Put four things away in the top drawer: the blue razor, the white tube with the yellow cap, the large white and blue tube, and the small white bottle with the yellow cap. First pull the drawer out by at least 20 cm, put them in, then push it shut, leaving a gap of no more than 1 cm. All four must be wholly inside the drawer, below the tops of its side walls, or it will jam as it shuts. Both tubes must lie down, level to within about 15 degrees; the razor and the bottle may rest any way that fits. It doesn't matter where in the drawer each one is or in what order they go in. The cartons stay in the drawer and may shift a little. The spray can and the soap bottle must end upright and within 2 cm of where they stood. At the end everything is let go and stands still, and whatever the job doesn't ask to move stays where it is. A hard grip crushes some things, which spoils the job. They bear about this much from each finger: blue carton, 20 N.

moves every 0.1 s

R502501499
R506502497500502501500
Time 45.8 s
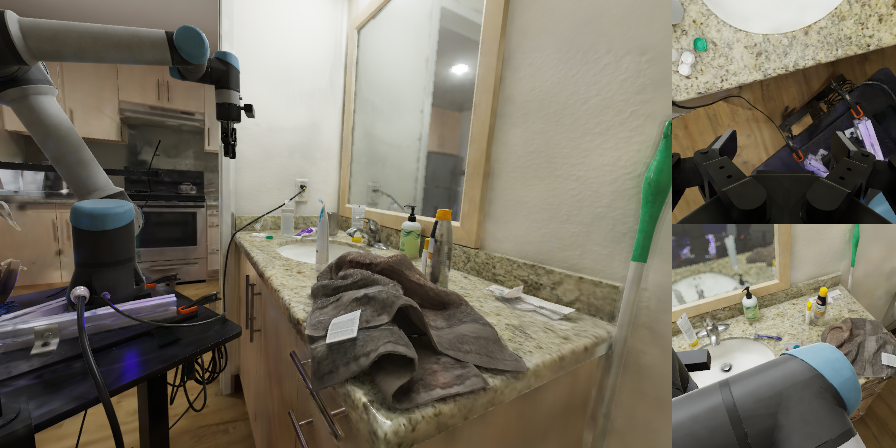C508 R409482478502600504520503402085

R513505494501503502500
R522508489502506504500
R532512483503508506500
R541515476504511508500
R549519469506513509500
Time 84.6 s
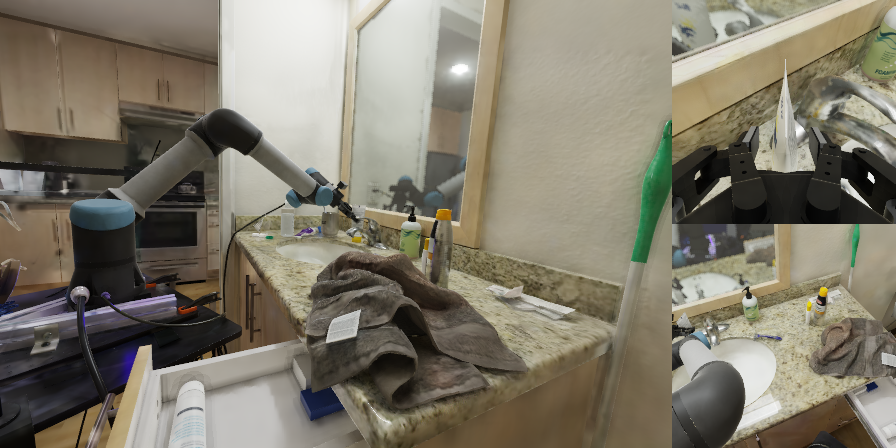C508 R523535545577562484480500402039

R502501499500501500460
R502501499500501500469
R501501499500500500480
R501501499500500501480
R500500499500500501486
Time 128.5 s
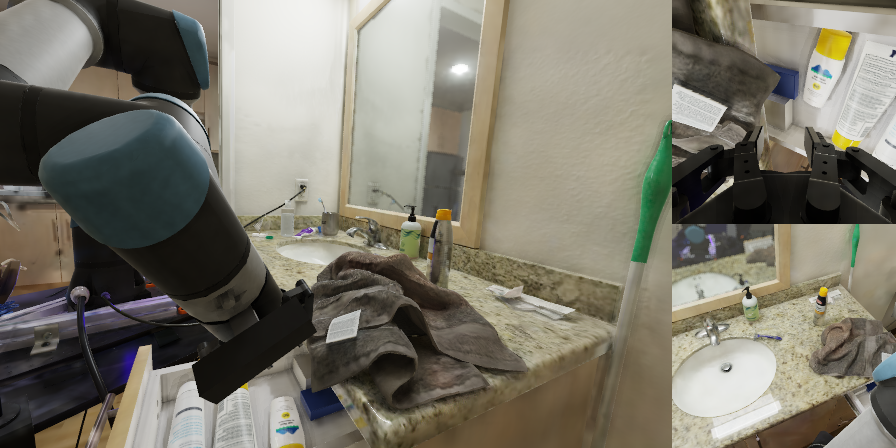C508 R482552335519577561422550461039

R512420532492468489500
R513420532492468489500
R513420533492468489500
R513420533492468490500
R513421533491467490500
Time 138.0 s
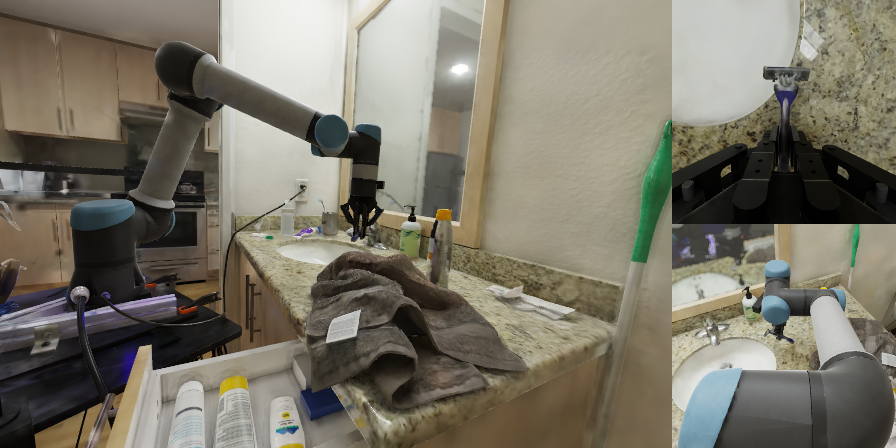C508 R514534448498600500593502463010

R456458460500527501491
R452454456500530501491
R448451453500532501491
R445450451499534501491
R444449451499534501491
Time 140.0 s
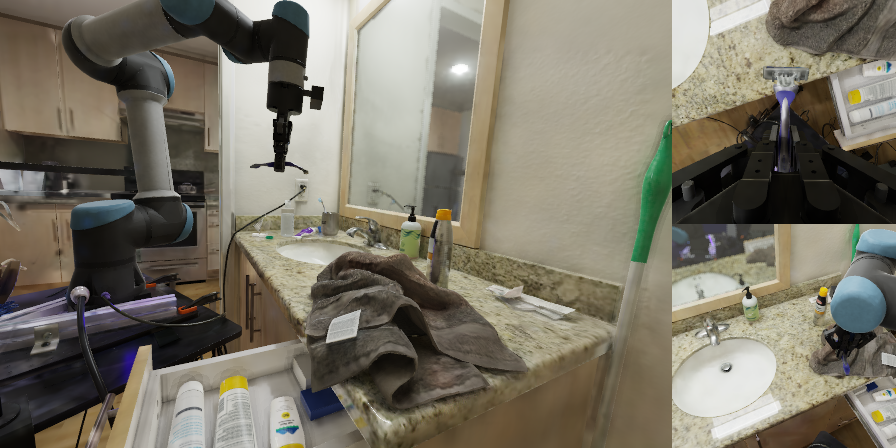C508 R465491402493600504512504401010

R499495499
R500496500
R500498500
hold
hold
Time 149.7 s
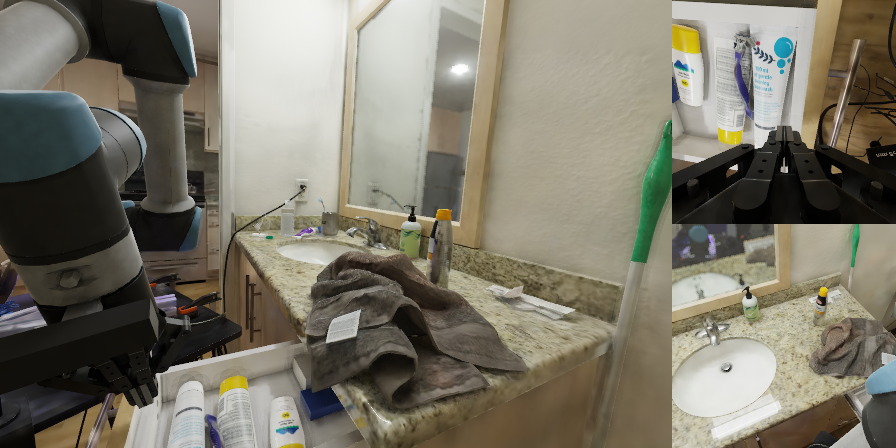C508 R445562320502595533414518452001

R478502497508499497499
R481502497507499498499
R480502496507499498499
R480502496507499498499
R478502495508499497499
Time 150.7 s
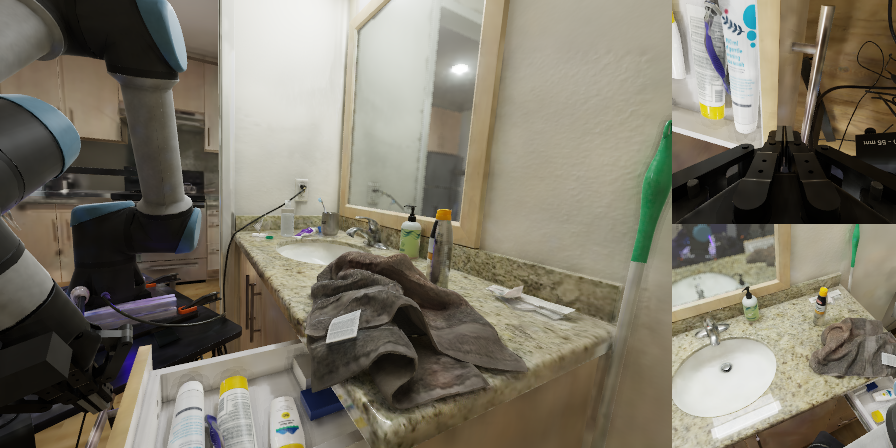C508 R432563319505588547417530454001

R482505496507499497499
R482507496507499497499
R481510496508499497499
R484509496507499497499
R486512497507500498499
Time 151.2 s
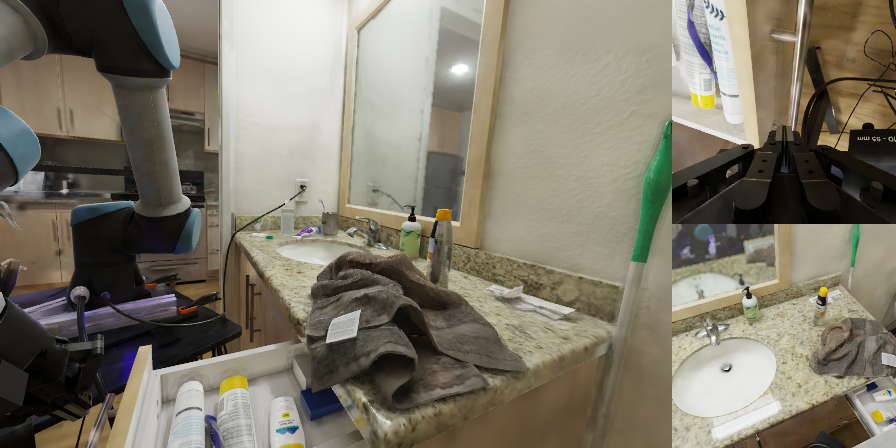C508 R427566319506584554418535455001

R487514497506500498499
R488517498506500498499
R489517498506500498499
R491519498505499498499
R493520499505499498499
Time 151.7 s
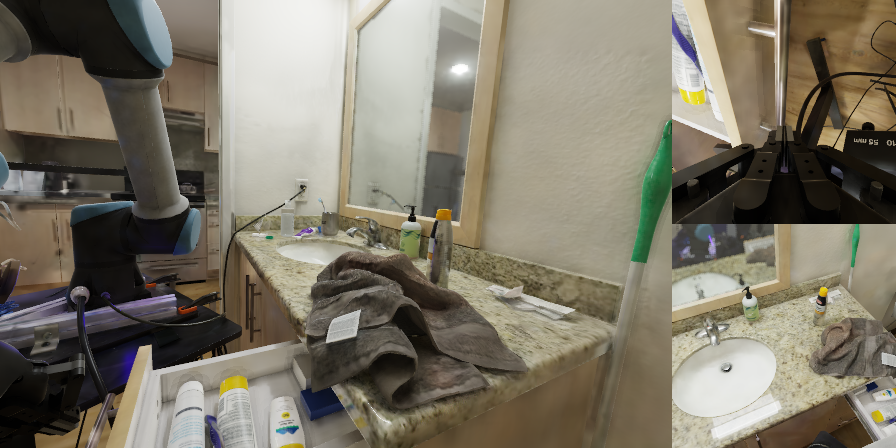C508 R423571319507580560419539457001

R494521499504499498499
R495520499504500498499
R500519501503500498499
R506517503503500498499
R511516505503500499499
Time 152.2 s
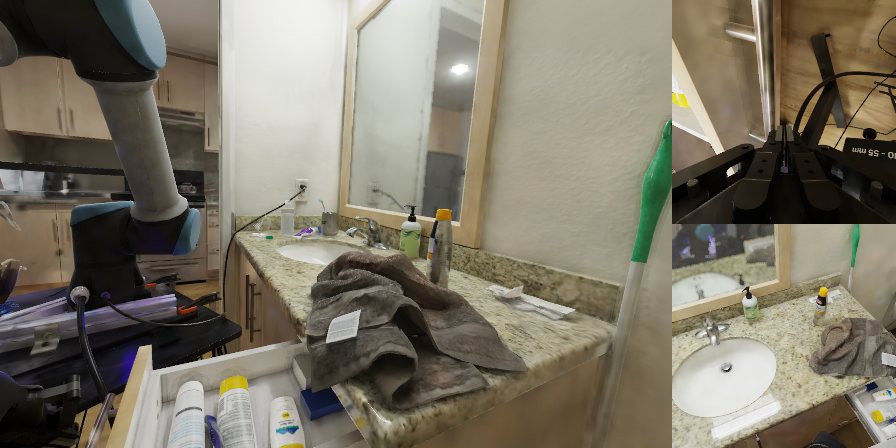C508 R422576319508578563420542457001

R510512505
R514509506
R516505507
R519503508
R522501509
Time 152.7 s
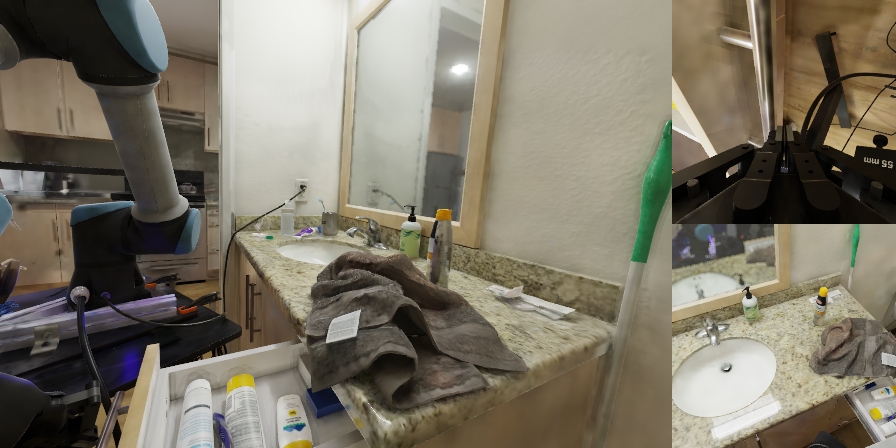C508 R426579322508576564420543458001

R522501509
R523501510
R523501510
R523501510
R523501511500501499499
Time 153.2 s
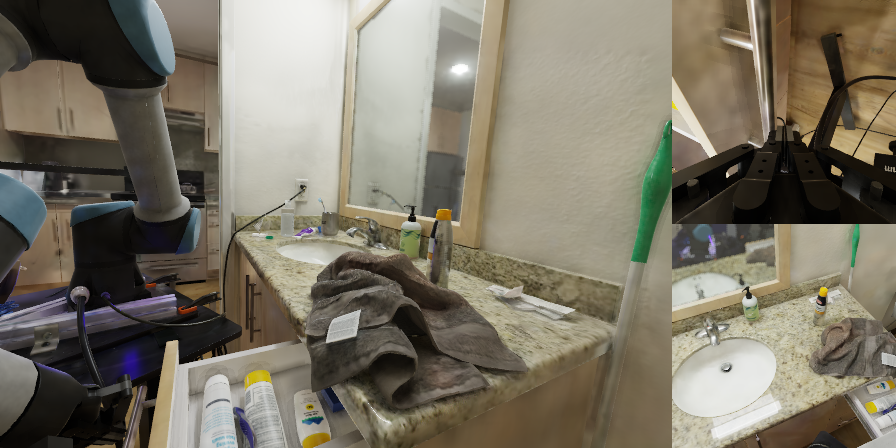C508 R432579325508576564420543458001

R523501510
R523501510
R523501511500500498499
R523501511
R524501511
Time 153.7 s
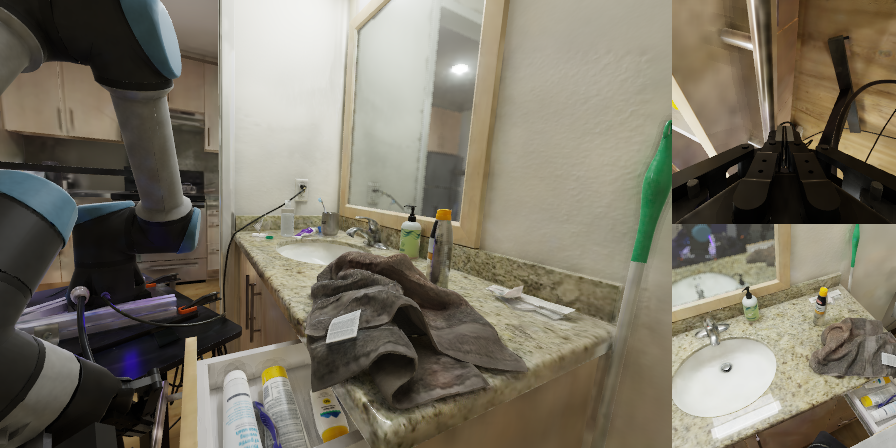C508 R439579328509576564421544458001

R523501511
R523501511501500498499
R523501511
R523501511502501497499
R524501510502501497499
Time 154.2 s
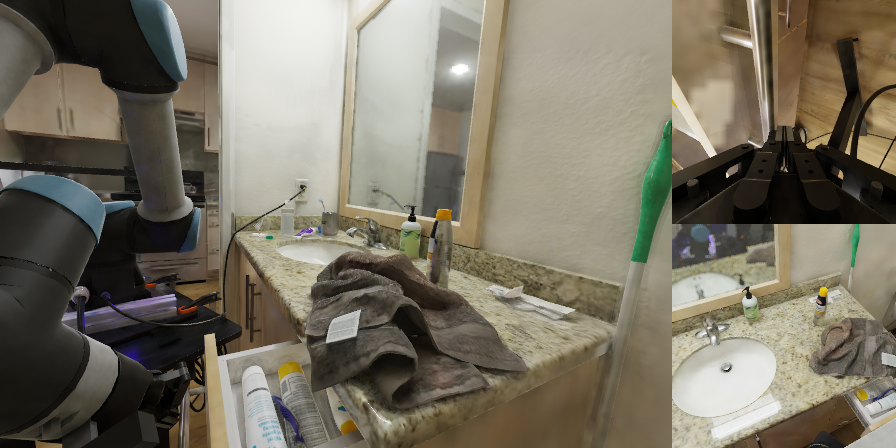C508 R445579331510576565421546458001

R523501510502501497499
R523501509502500497499
R523501509502500497499
R523501510502500496499
R524501510502500496499
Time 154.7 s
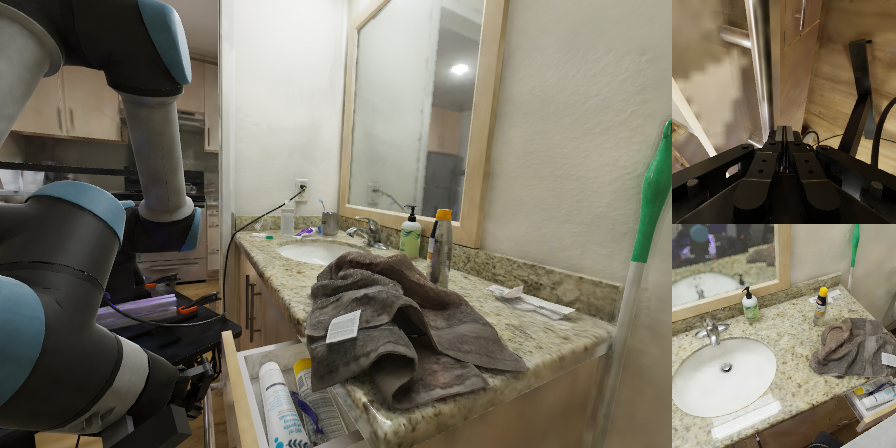C508 R452579335512574566423549460001

R523501509502500496499
R523501509502500495499
R523501509503500494499
R524501510503500493499
R524501510503500493499
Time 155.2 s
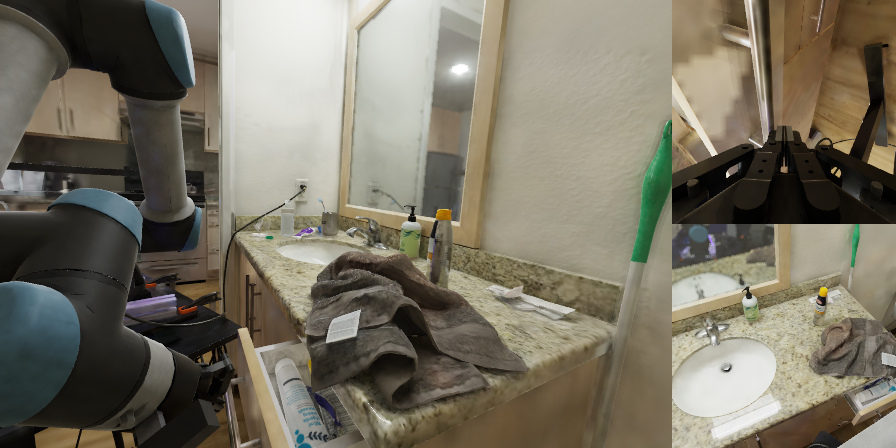C508 R458579338516571568425554461001

R523501509503500493499
R523501509504501492499
R523501509504501492499
R524501510504501491499
R524501510504500491499
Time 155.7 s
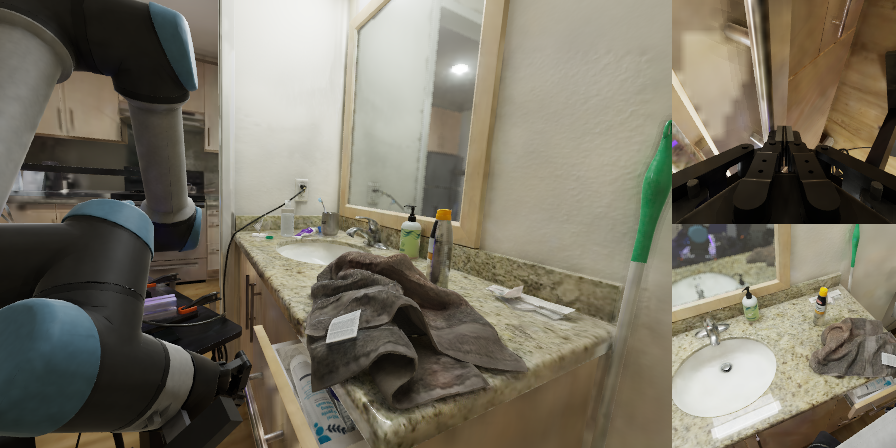C508 R464580342522567571430561464001

R523501509504500491499
R523501509505500490499
R524502510506500489499
R524502510507500487499
R521502508506500489499
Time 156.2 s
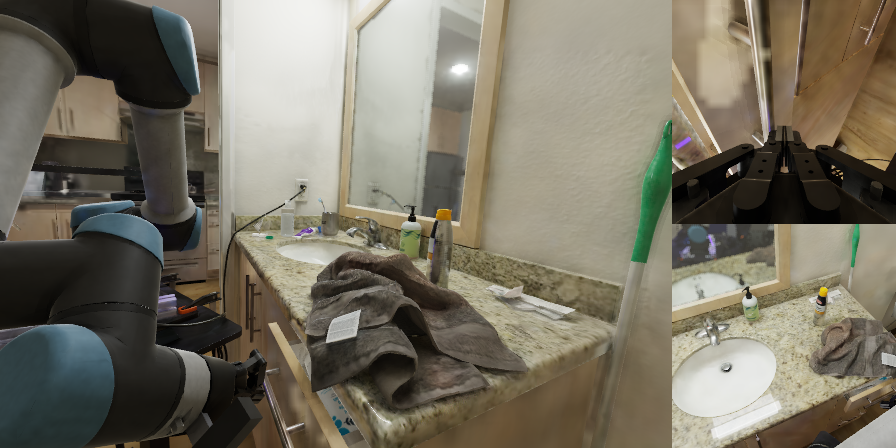C508 R471580345528560575437570467001

R521501508506500488499
R521501508506500488499
R521501509506500487499
R522501509506501487499
R523501510506501486499
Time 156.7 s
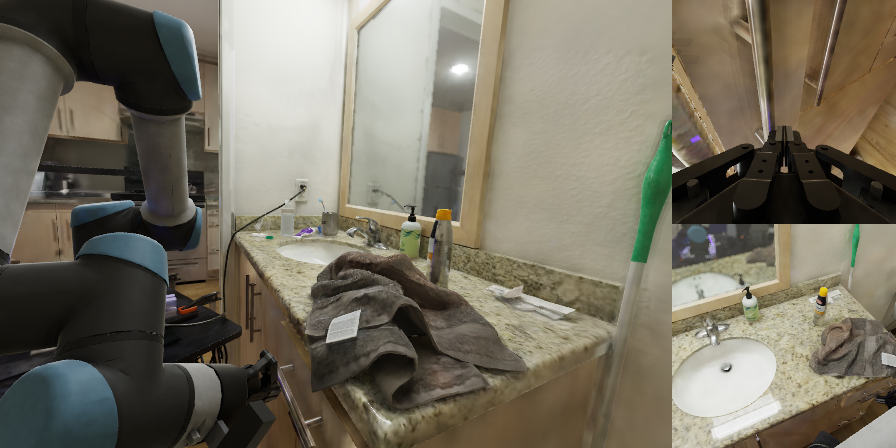C508 R476581348534552578445579471001

R521501509506501488499
R521501508506500488499
R521501508506500489499
R519501507505500490499
R517501506504500492499
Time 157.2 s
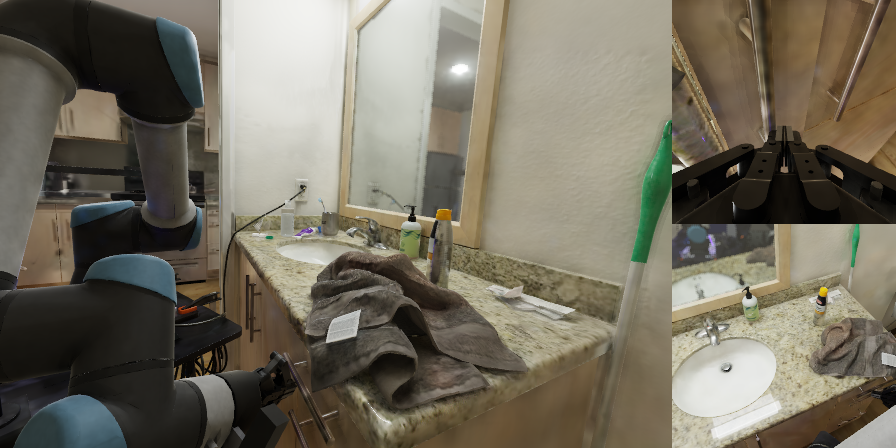C508 R482581351541542581456587477001

R513501504503500493499
R510501503502500495499
R502500498501500497499
R494500495
R479486483498501504533
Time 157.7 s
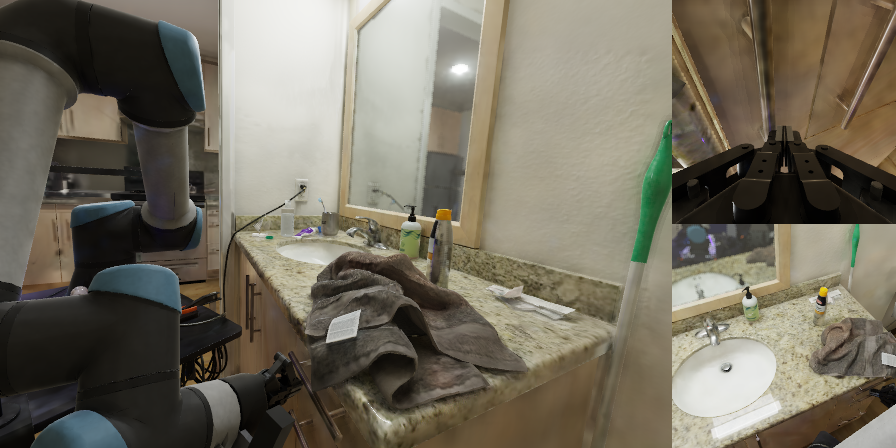C508 R484581352542538582460589479001

R466472473495501510533
R457461465492501515540
R451453461490501518540
R454449462490501518540
R457447465490501518540
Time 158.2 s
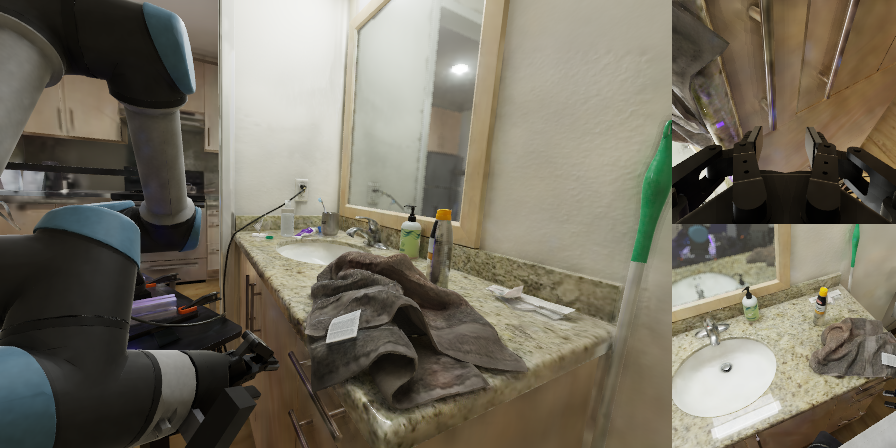C508 R472571343536550579448581473041

R469459474492501513540
R480471482495501509540
R489482489496501505534
R495490493498501502519
R498494495499501501507
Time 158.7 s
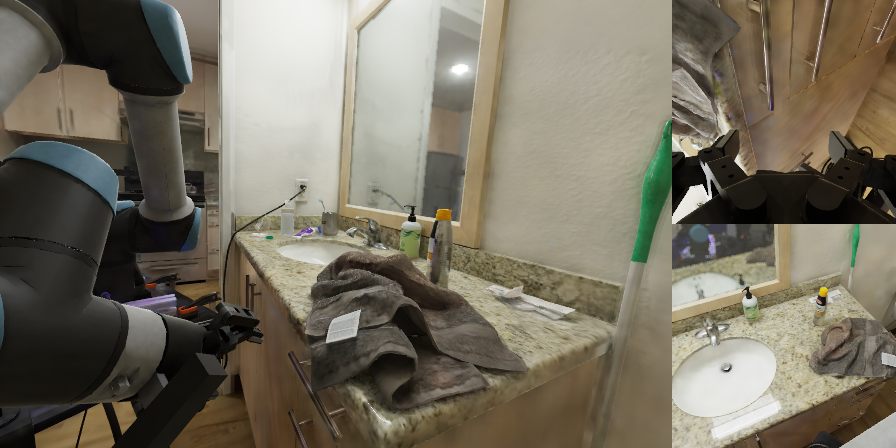C508 R466563338532557576440574469083

R499496496
R500497496
R500498497
R500499498
hold
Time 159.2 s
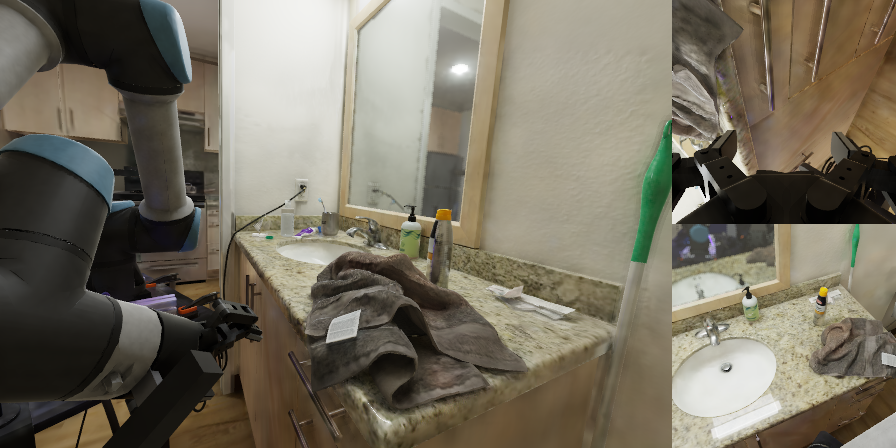C508 R466562337532558575440574469085

hold
hold
hold
hold
hold
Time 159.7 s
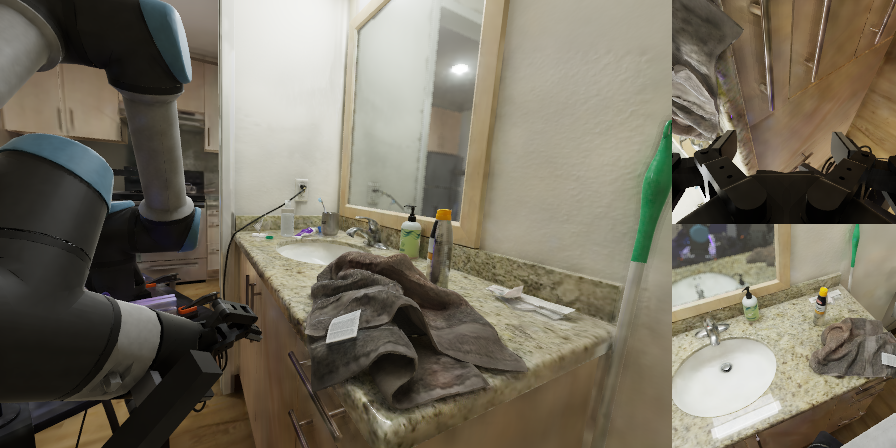C508 R466562337532558575440574469085

hold
hold
hold
hold
hold
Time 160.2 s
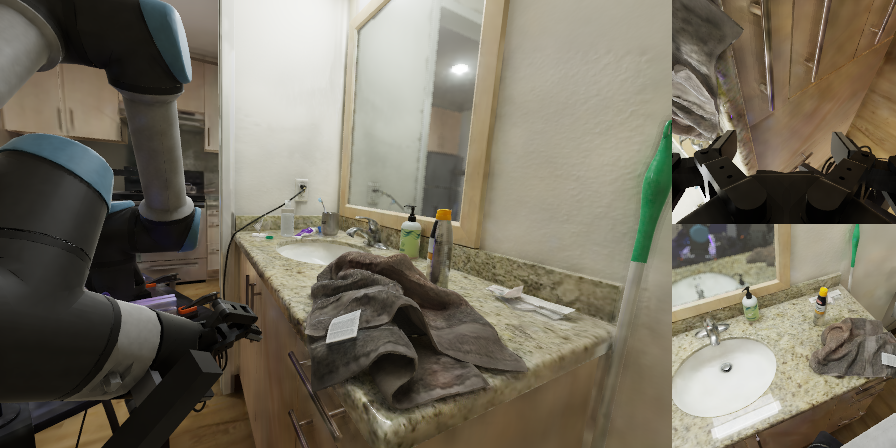C508 R466562337532558575440574469085

hold
hold
hold
hold
hold
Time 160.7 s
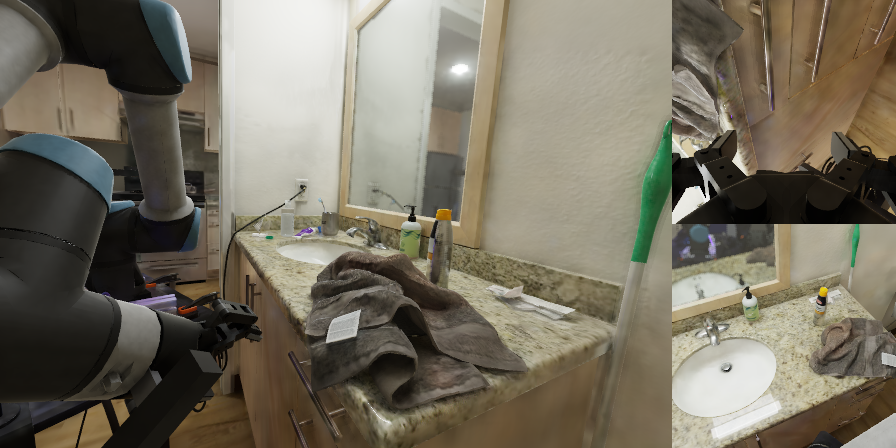C508 R466562337532558575440574469085

done
